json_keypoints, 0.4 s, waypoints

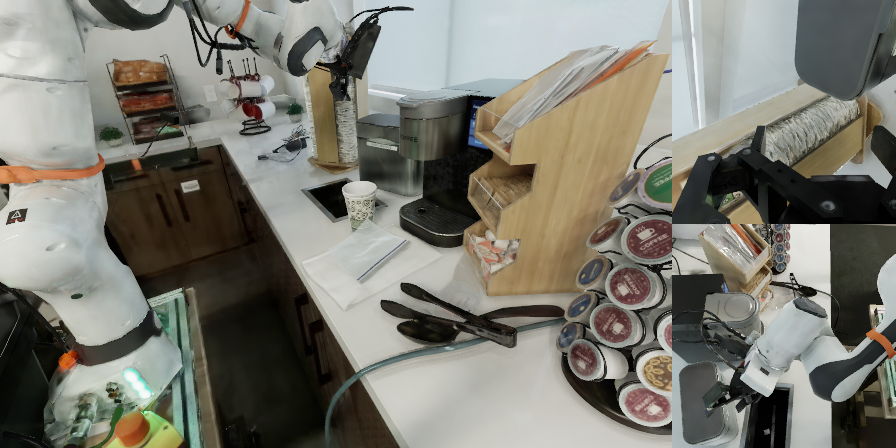R 694 381 631, 57 52 -64, -61 -25 -75, 88. Camera 199 -551 762, 34 80 -49, 90 -43 -10
{"arm": {"points": [626.2, 318.5, 707.8, 727.3, 394.5, 671.8, 661.3, 367.5, 590.9]}}

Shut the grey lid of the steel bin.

{"arm": {"points": [619.5, 315.9, 710.2, 720.7, 391.1, 672.9, 654.3, 364.3, 593.0]}}
